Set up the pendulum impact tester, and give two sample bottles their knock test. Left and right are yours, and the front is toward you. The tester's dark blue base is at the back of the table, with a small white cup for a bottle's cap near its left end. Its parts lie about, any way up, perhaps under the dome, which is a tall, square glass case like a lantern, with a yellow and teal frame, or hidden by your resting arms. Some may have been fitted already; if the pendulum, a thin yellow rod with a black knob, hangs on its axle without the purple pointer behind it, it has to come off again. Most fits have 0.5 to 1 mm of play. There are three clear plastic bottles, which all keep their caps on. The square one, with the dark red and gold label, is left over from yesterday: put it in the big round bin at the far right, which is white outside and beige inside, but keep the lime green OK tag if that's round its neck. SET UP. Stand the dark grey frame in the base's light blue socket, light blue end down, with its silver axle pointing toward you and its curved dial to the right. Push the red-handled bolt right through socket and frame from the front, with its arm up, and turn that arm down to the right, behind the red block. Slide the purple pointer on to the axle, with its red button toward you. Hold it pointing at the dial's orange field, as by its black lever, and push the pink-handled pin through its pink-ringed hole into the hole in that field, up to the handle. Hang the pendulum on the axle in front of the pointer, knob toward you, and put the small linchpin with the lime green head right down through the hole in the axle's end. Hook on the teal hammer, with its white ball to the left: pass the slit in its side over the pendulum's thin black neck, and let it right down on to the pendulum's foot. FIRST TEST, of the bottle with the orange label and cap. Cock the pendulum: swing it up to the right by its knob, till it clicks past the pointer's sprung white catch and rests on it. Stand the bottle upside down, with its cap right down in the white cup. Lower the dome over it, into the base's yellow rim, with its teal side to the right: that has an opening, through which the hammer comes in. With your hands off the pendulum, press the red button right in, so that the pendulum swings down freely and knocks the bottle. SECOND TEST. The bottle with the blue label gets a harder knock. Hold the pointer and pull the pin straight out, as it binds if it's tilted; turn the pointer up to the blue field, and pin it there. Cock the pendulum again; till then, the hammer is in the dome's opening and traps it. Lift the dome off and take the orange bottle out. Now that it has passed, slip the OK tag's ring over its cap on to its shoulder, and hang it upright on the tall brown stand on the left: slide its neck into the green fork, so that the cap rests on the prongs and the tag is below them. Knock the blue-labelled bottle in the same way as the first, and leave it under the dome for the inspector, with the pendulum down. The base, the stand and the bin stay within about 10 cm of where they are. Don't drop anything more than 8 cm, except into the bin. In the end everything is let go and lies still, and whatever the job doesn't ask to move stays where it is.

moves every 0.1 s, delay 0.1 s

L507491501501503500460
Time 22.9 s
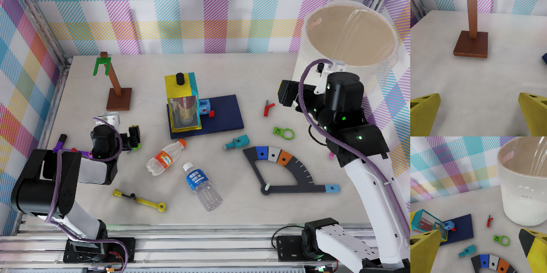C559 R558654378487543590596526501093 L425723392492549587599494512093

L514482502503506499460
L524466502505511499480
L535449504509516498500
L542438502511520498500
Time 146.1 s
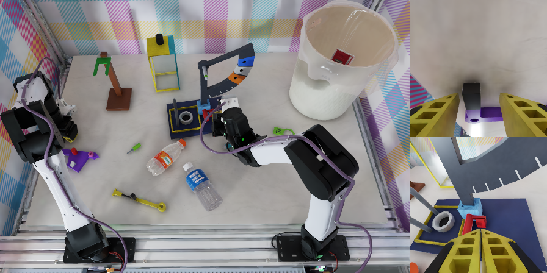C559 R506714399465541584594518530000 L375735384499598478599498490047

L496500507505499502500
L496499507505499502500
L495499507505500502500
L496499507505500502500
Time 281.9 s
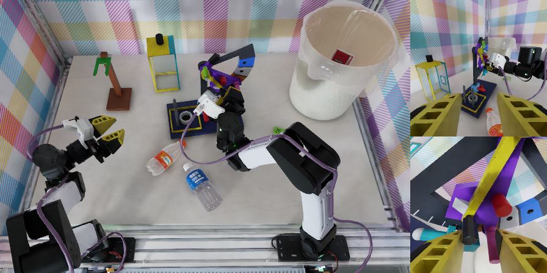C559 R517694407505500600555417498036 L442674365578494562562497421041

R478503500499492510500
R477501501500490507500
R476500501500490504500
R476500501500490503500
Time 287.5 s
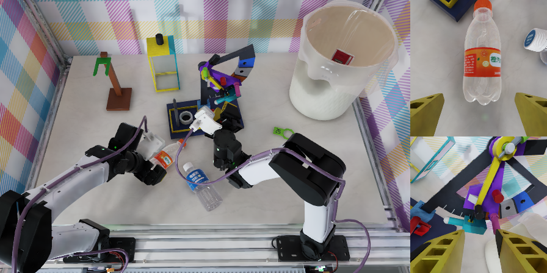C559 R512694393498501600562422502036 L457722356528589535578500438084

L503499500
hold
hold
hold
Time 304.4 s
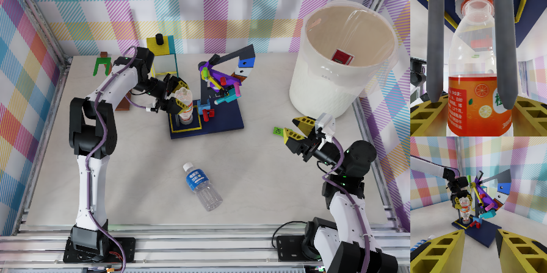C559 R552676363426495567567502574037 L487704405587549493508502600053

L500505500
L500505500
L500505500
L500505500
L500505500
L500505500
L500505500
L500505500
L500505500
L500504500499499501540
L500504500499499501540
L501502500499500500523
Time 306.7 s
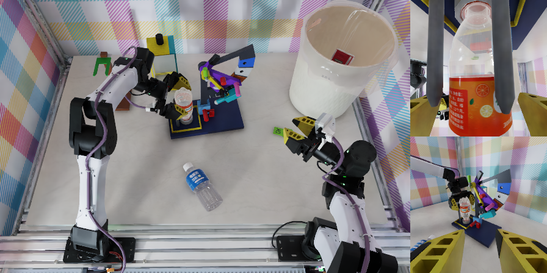C559 R552676363426495567567502574037 L486704405586550493507501600092

hold
L500502499
L500502499
hold
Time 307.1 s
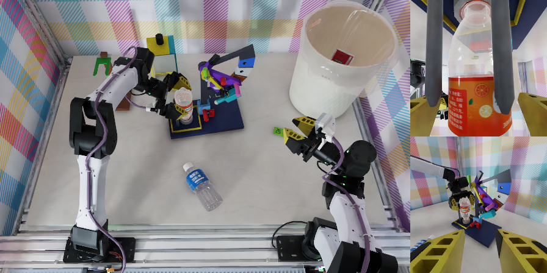C559 R552676363426495567567502574037 L486704405586550493507501600092

hold
L493497500
L485493500
L474486500
L466482499
L462474492501501501500
L461469485502503502500
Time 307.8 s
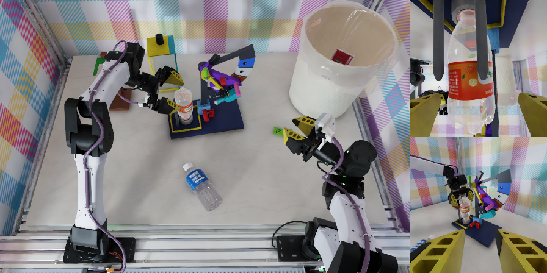C559 R552676363426495567567502574037 L477699409586550497504498600092

L468460470508504504500
L473447460514505505500
L478441451520506507500
L480434449526506509500
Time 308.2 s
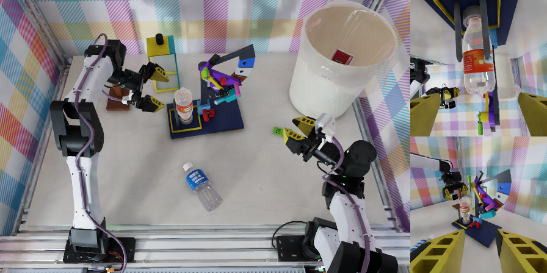C559 R552676363426495567567502574037 L468689403586552500505492600092

L481443455529506510500
L481457461529506510500
L482472472528506511500
L483479481529506511500
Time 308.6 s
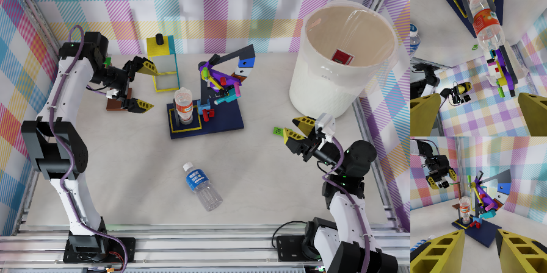C559 R552676363426495567567502574037 L463672391583555509511468594092

L486480492531507511500
L488478498534507510500
L489477506535508509500
L490477511536508509500
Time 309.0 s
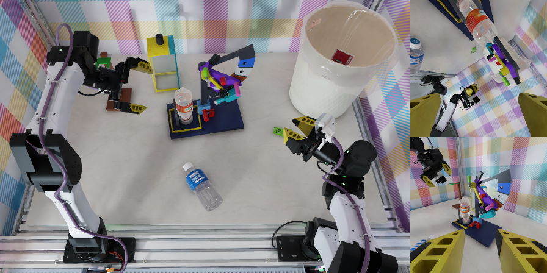C559 R552676363426495567567502574037 L461668390581556517518448584092

L491476515536508510500
L492473517537508510500
L492469518538507510500
L491465520540507510500
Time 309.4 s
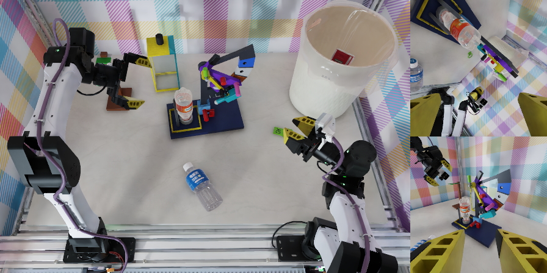C559 R552676363426495567567502574037 L460666394581554523526432568092

L490462520540507511500
L490460519541507511500
L491459519541506512500
L491462518540506512500
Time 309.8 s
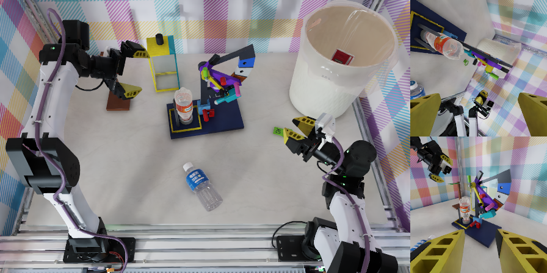C559 R552676363426495567567502574037 L458660400580550532533417546092

L491460517540505512500
L491456517541505513500
L491454517541505513500
L491452516542505513500
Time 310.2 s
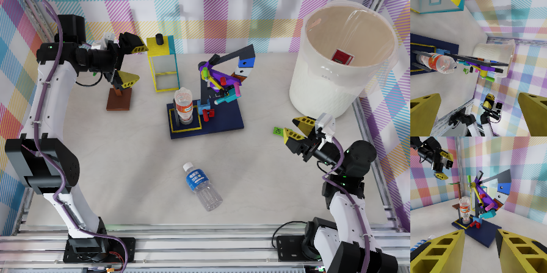C559 R552676363426495567567502574037 L457655404580546539541411521092

L490456518541504514500
L490461519540503514500
L491466522540503515500
L491470525540502516500
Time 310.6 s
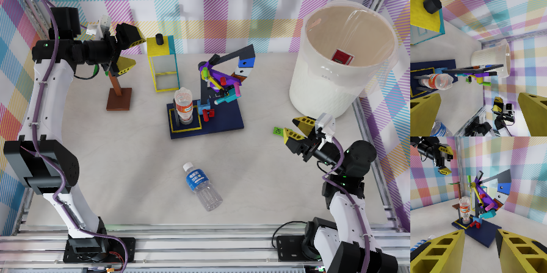C559 R552676363426495567567502574037 L456648409579540546548412495092

L491478530540501517500
L491486535539500518500
L492499541537499519500
L493512545535498520500
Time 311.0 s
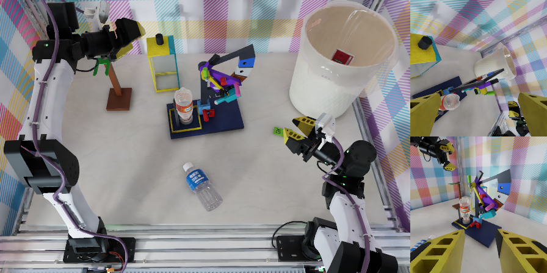C559 R552676363426495567567502574037 L455644416577533554556424467092

L494522546532497520500
L496524545532497520500
L496513535528496516500
L499511533529496516500
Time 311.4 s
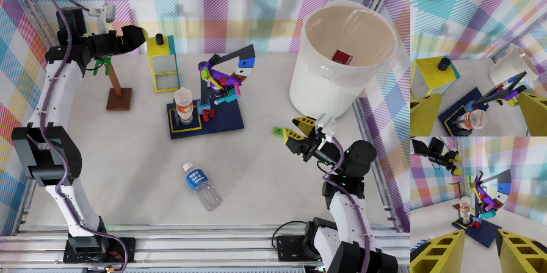C559 R552676363426495567567502574037 L453657427572533561566439455092

L502512532530497517500
L503509528528497516500
L503517529528496517500
L502518528528496517500
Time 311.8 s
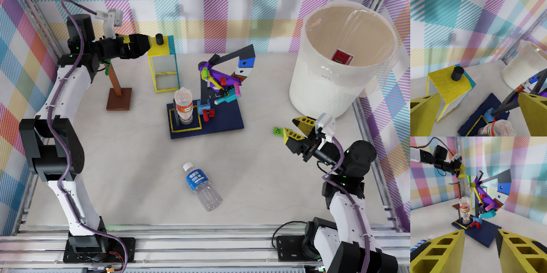C559 R552676363426495567567502574037 L453664434569530566571455447092

L502512525526496515500
L502509522525495514500
L502504518524495514500
L502502516523495513500
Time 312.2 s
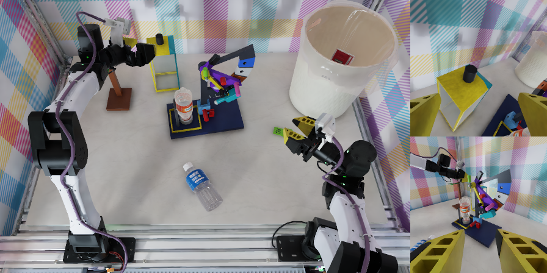C559 R552676363426495567567502574037 L453673439565528571576470442092

L502501515521496512500
L501500512518496510500
L501499510516496509500
L501498509515496508500
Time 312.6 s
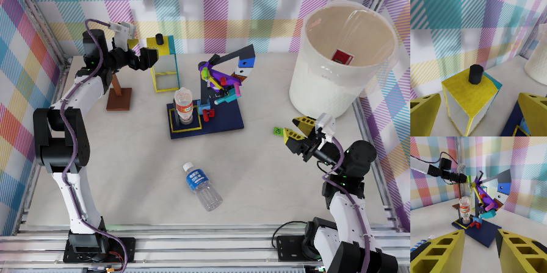C559 R552676363426495567567502574037 L453676441563525573578481440092

L502499508515496508500
L503500508515496508500
L502502507514495507500
L502498506512496506500
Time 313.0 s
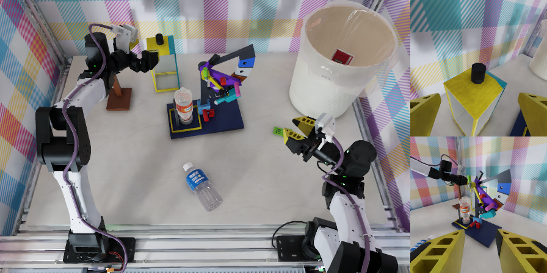C559 R552676363426495567567502574037 L454679442562523575578488439092

L502494505511496505500
L501491505510496505500
L501491505510496504500
L502492504509496504500
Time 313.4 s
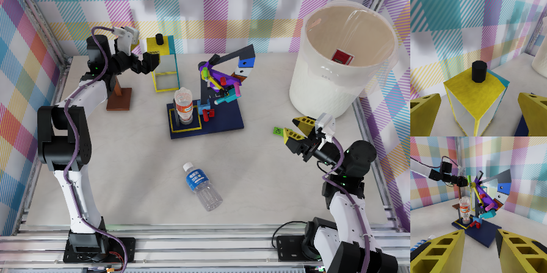C559 R552676363426495567567502574037 L454679443562522575578490439092

L502492504509496504500
L502493503508497503500
L500492502506498502500
L498492502504498501500
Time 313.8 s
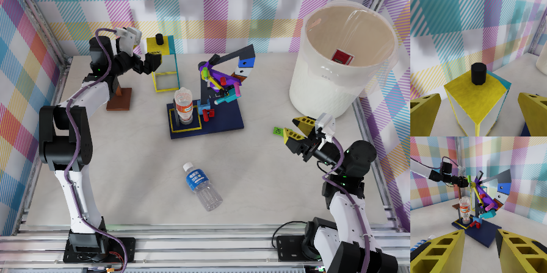C559 R552676363426495567567502574037 L455679444559520578580495440092

L498494501
L499496500
L500497499
L500498498
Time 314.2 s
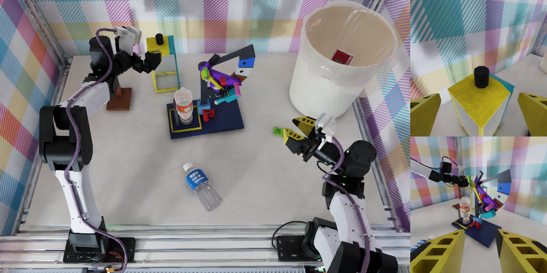C559 R552676363426495567567502574037 L454678444558518579581497441092

L500498498
L500498498
L500497499
L500497499
L500498499
L500497499
L500497499
L500498499
L506499506500501500494
L512501512500501500494
L517501518500501500488
L519506521499501500488
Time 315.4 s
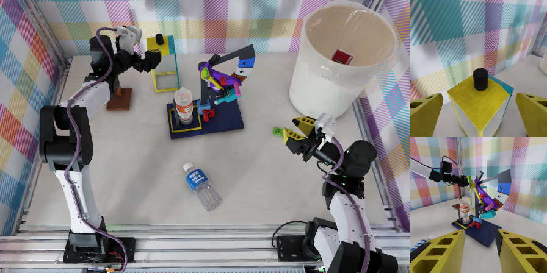C559 R552676363426495567567502574037 L456675446559516579580499440082

L514515518496500500488
L509521516494499500488
L506521516494499500488
L506518516495499500488
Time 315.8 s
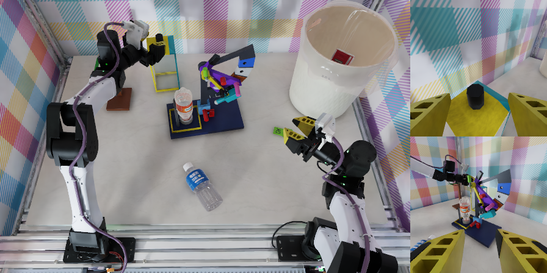C559 R552676363426495567567502574037 L460675449560515579580500440063

L506516513495499500490
L507517512495499500494
L507517512495499500500
L507517514495500500500
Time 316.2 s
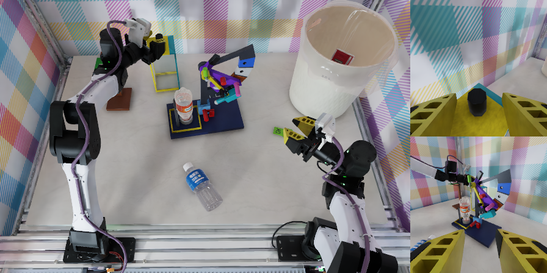C559 R552676363426495567567502574037 L462675451559515579580500440053

L507518513495500500500
L505518511495499500500
L504518508495499500500
L503517507495499500500
